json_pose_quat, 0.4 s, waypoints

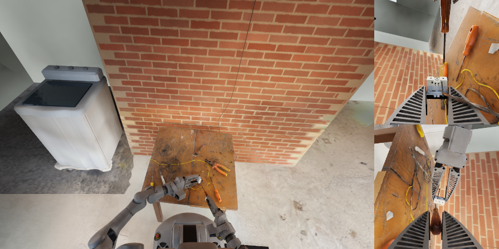R 376 -113 151, 91 35 -21, 20 6 98, 23. L 526 -47 128, 46 -84 -29, -30 16 -94, 39. Camera -93 46 1293, 70 -2 -71, -1 -100 2
{"right": {"position": [0.376, -0.113, 0.151], "rotation": [0.351, 0.444, 0.639, 0.520], "gripper": 0.023}, "left": {"position": [0.526, -0.047, 0.128], "rotation": [0.092, -0.272, 0.755, -0.590], "gripper": 0.039}}

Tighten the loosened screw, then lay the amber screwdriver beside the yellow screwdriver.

{"right": {"position": [0.376, -0.112, 0.151], "rotation": [0.351, 0.443, 0.640, 0.520], "gripper": 0.013}, "left": {"position": [0.520, -0.049, 0.130], "rotation": [0.092, -0.274, 0.754, -0.590], "gripper": 0.029}}
